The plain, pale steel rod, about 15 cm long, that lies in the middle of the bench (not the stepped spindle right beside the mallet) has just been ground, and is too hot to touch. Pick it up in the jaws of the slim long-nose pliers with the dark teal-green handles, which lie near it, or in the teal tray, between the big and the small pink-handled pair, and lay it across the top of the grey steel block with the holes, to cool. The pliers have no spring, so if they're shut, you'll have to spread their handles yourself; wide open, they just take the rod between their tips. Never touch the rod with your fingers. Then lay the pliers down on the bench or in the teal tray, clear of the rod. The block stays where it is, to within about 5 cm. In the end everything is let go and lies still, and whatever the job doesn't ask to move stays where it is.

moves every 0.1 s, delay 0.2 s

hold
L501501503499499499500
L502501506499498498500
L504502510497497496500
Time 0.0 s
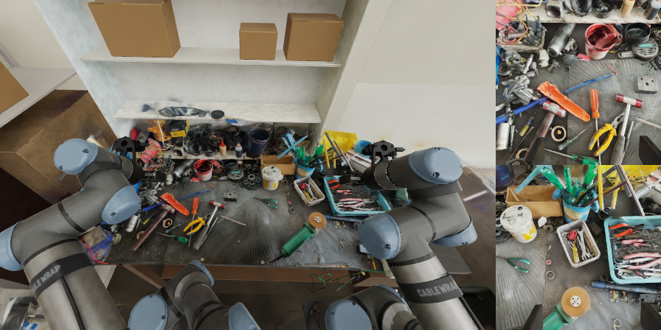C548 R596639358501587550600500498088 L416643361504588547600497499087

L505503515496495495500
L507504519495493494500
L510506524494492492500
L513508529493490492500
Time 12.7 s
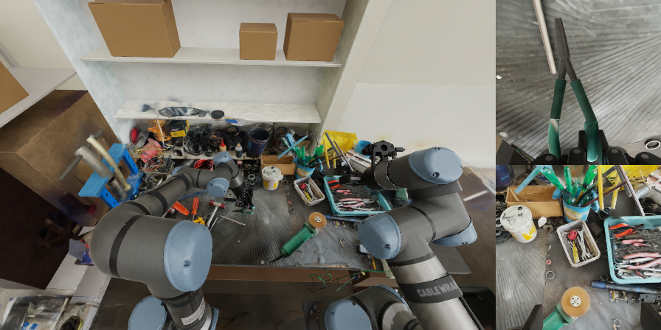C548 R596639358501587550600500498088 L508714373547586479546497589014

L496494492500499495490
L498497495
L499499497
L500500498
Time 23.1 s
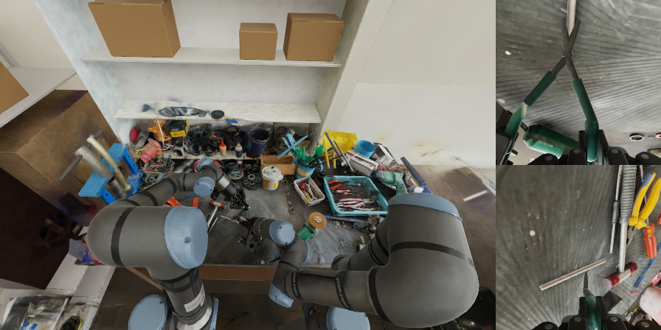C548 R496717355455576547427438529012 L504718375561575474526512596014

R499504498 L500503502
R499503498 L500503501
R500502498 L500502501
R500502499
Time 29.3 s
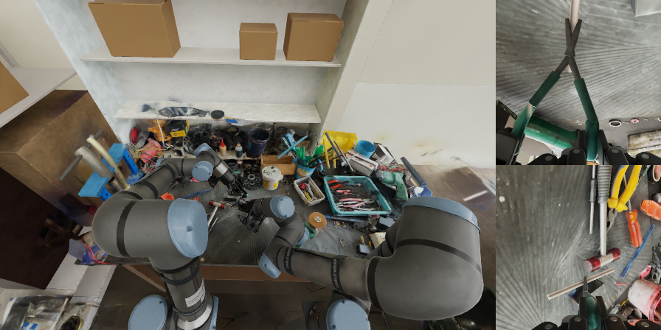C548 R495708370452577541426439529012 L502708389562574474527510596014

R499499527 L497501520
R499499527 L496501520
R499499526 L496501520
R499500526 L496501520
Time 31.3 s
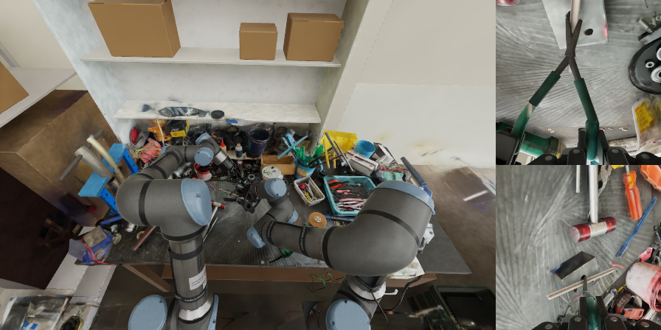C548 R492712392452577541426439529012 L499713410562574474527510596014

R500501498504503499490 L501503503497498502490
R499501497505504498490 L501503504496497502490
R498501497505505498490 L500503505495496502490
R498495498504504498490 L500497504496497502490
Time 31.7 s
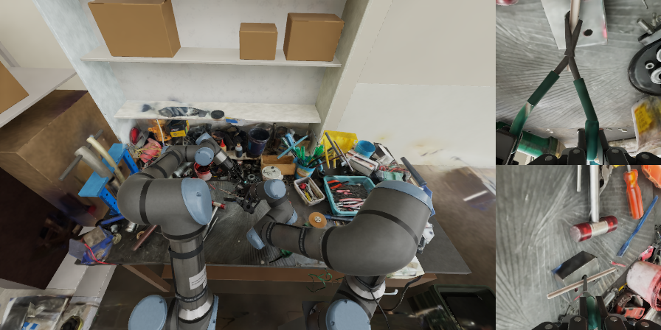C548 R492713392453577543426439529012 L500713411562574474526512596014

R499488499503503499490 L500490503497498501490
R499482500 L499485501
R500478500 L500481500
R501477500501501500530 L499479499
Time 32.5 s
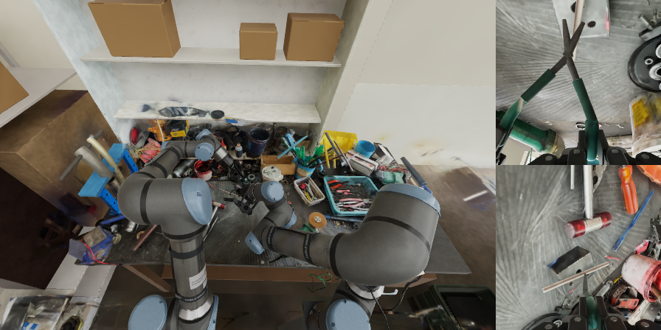C548 R491708391456576547426439529016 L500708412562574472524516596014

R502482493500500501506 L500487495
R503484493 L500489495
R503487492 L500492495
R503489492 L501493494
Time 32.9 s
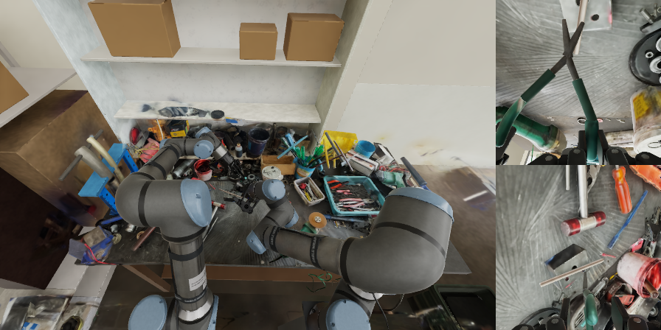C548 R492703389456576547426439529042 L500705411562574472523516596014

R503491492 L501495494
R503492493 L501496494
R503493494 L501497494
R503493494 L500497495
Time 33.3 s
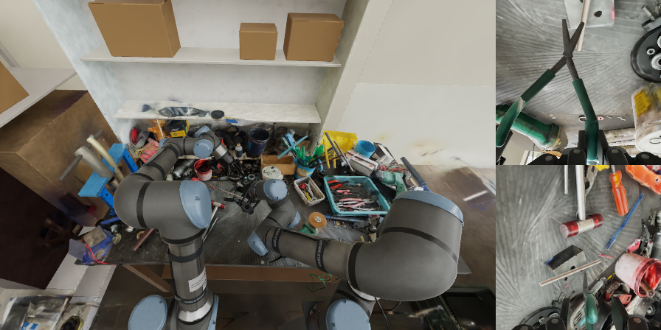C548 R492701387455576547426439529042 L500703410562574472523516596014

R503494495 L500498495
R503494495 L500498495
R502495495 L500498496
R502495496 L501499496
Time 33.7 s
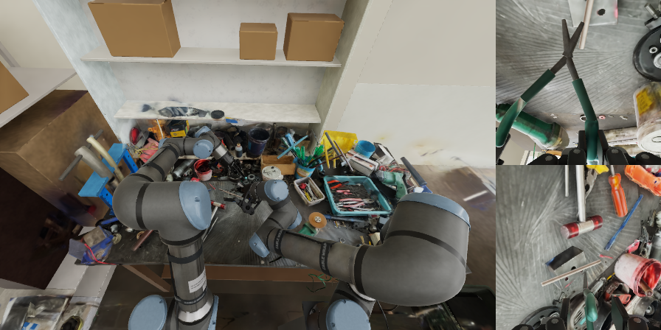C548 R493700386455576547427439529042 L500702409562574472523516596014

R502496496 L501499497
R502496497 L501499497
R502496497 L500499497
R502496497 L500499497
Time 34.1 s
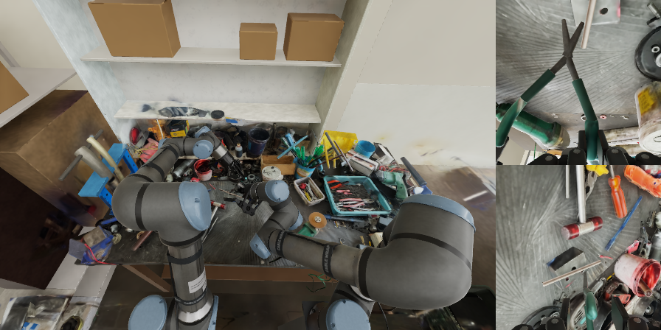C548 R494699385455576547427439529042 L500702409562574472523516596014

R502497497 L500499497
R502497497 L500499497
R502497497 L500499497
R502497497 L500499497
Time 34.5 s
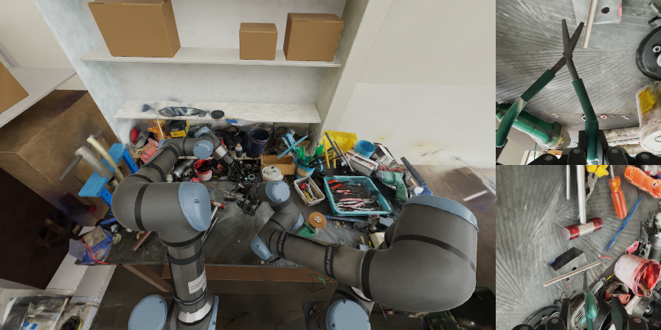C548 R494698384455576547427439529042 L500702408562574472523516596014

R501496497 L500499497
R501496497 L501499497
R501496497 L501500497
R501497498
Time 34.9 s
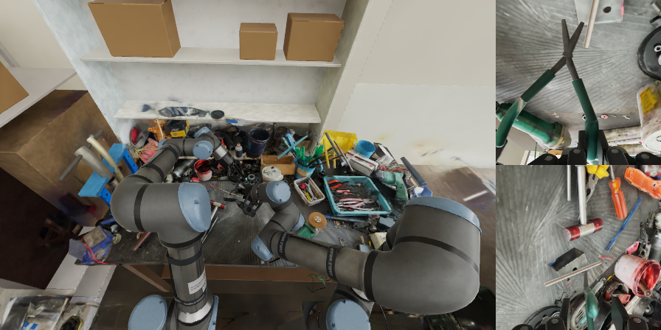C548 R494698383455576547427439529042 L500702407562574472523516596014

R501498499
R501498499
R501498500
R501498500
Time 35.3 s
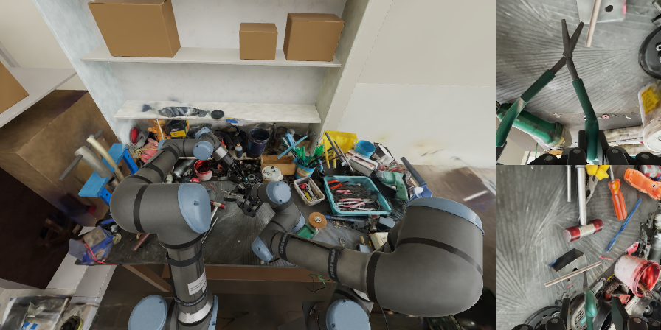C548 R494697382455576547427439529042 L501702407562574473524516596014

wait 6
R508497499
R528489496
R558478489
R590468478500500499500
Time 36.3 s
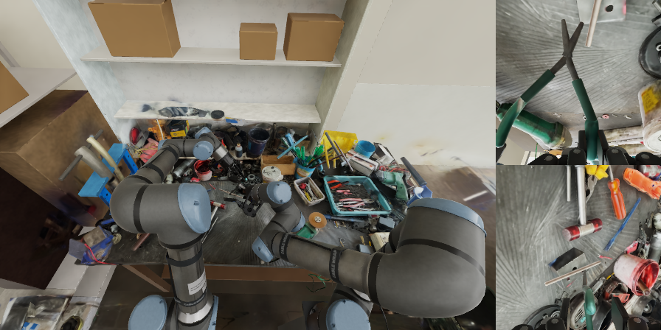C548 R496697382455576547427439529042 L501702407562574473524516596014

R616464464
R596471468
R604475456
R603481447
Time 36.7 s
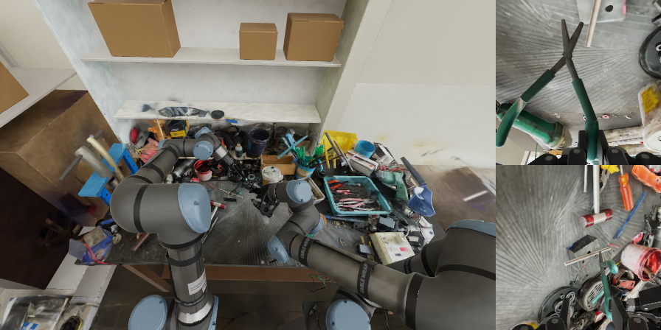C548 R518689377456576547426439530042 L501702407562574472524516596014

R603486439
R593492439
R571497448
R546500464
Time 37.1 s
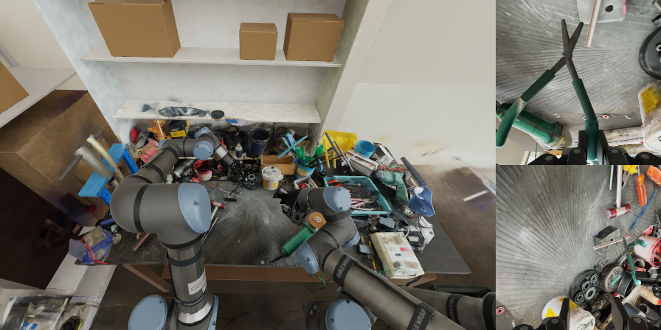C548 R542684364456576547426439530042 L501702407562574472524516596014

R526501478
R513501488
R506501494
R503501497
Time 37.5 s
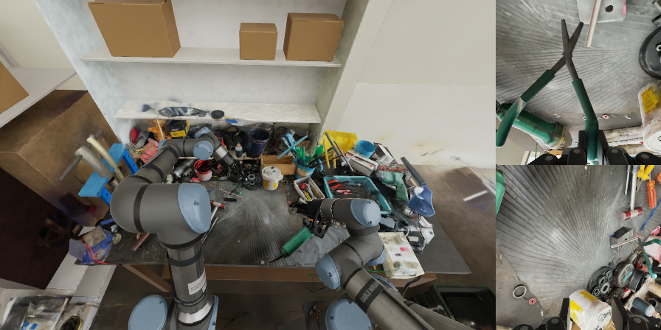C548 R552684356456576548426439529042 L501702407562574472524516596014

R501500499
hold
hold
hold
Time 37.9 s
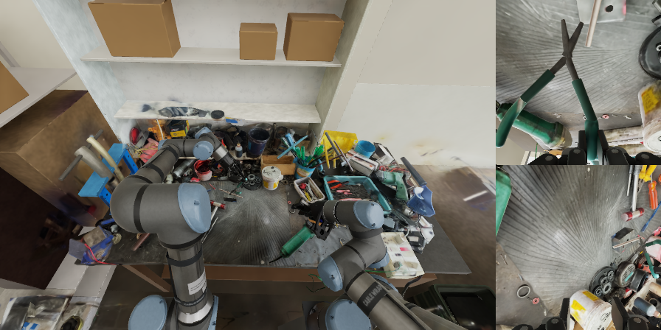C548 R554684355456576547426439529042 L501702407562574472524516596014

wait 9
L501504497500500502490
L504515488499501508490
L509531476499502516490
L512547462499503525490
L514561451501503534490
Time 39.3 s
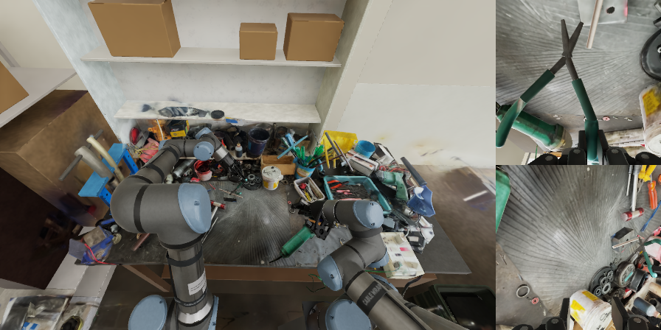C548 R554684355456576547426439529042 L501704405559576472523517596014

L512570444504501541490
L509572442509499545490
L505568445515496546490
L501559450520494545490
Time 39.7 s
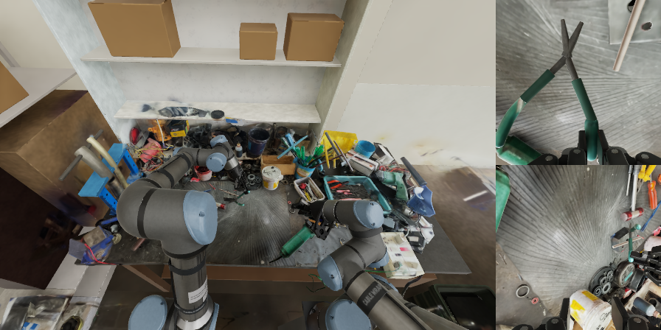C548 R554684355456576548426439529042 L504720393534590471520523595014

L498546457524492541490
L497534464526491535490
L497522472524492527490
L498513480520494519490
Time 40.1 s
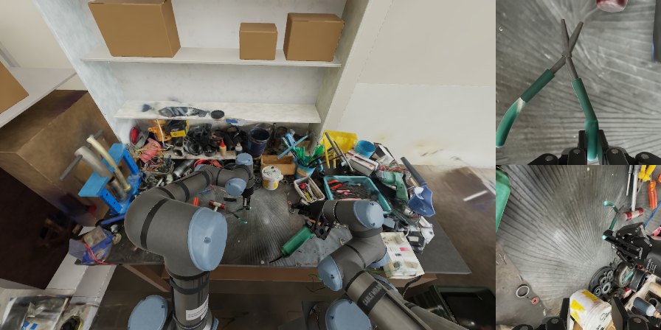C548 R554684355456576547426439529042 L505734381499599487508513599014

L498506487514496512490
L499502493508497507490
L500500497504498503490
hold
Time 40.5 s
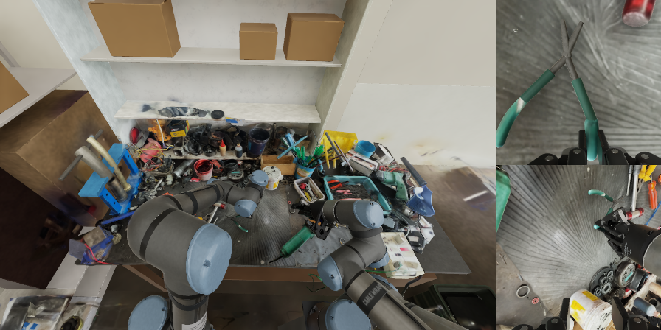C548 R554684355456576547426439529042 L504737377484599501503499600014

hold
hold
hold
L500505500
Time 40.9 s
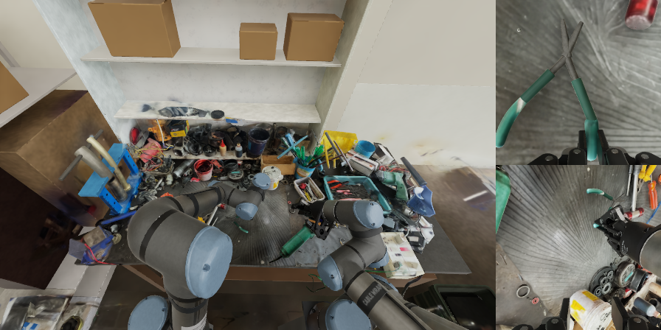C548 R554684355456576547426439529042 L504737376482598504501497600014

L500511500
L499516500
L499521499
L499520499
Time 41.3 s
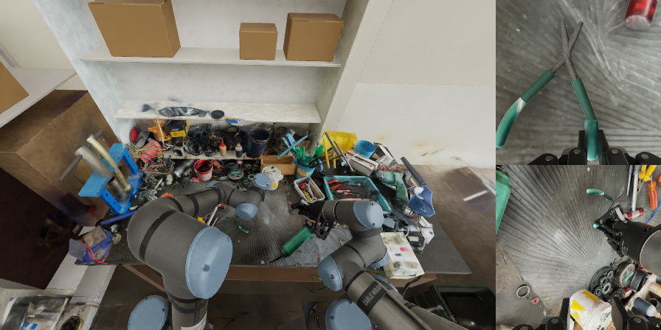C548 R554684355456576547426439529042 L504738376483598504501496600014

L499518499
L499513500500501500521
L499509500500501500521
L500506500500501500521
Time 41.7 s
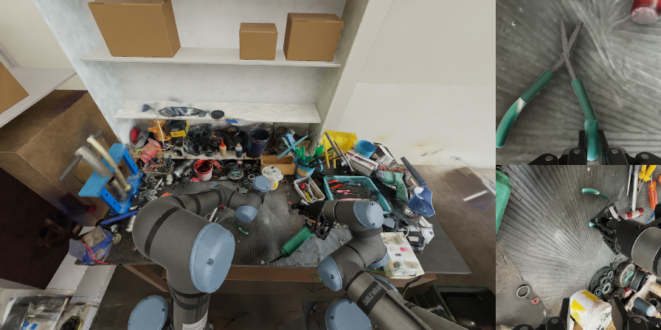C548 R554684355456576547426439529042 L504742376483598504501496600014

L499504500499500501521
L500503500499500501520
L500502499
L500501500
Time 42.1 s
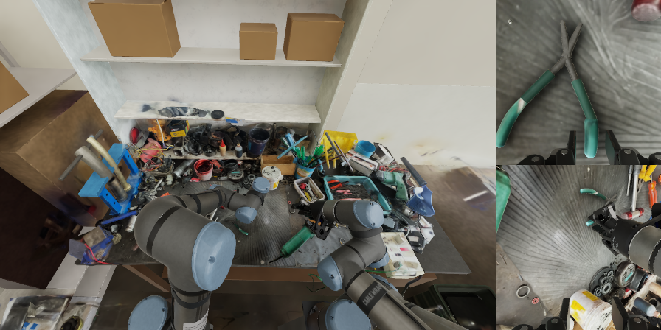C548 R554684355456576547426439529042 L504743376483598504502496600033

hold
hold
hold
hold
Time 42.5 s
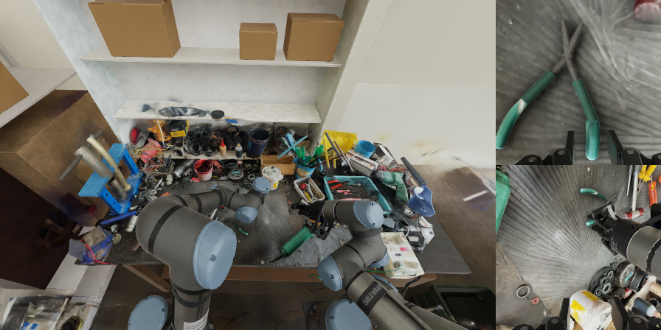C548 R554684355456576547426439529042 L504744376482598503502497600035

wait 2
L500494500
L500488500
L500482500
L500478501
L500476501
L500475501
L500475500
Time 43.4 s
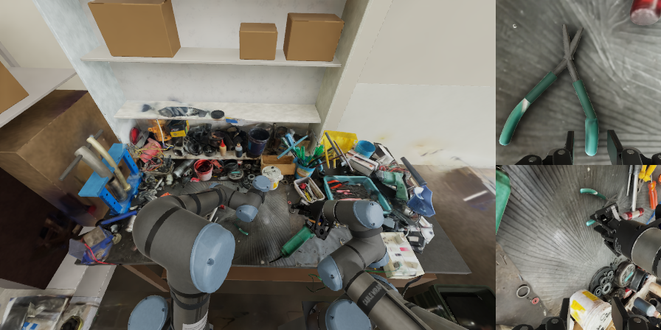C548 R554684355456576547426439529042 L504741376482598503502497600035

L500475500
L500475500
L500474500
L500480501
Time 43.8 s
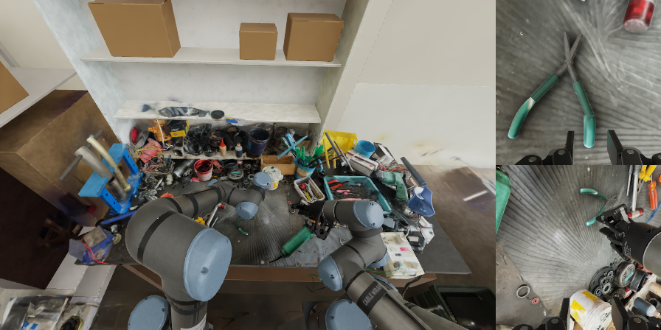C548 R554684355456576547426439529042 L504735376482598503502497600035

L500486501
L500491501
L500495500
L500497500
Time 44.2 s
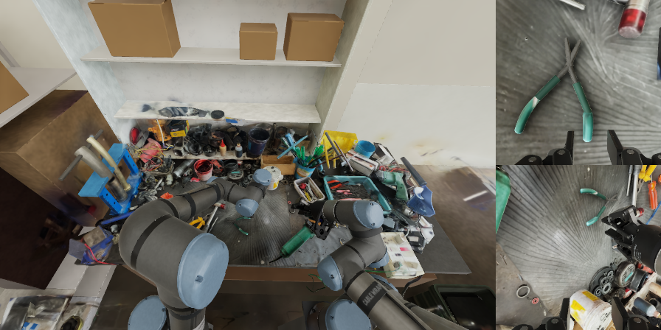C548 R554684355456576547426439529042 L504730376482598503502497600035

hold
hold
hold
hold
